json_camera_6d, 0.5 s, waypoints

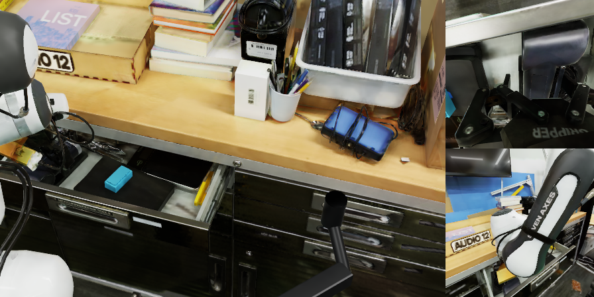R -413 46 1345, 7 66 75, -88 -32 36, 82. Camera 1204, 0 -71 -70
{"arm": {"position": [-0.413, 0.046, 1.345], "rotation": [-0.479, 0.677, -0.559, -0.876, -0.321, 0.361], "gripper": 0.082}}

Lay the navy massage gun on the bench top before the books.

{"arm": {"position": [-0.416, 0.044, 1.349], "rotation": [-0.482, 0.683, -0.548, -0.874, -0.337, 0.349], "gripper": 0.012}}
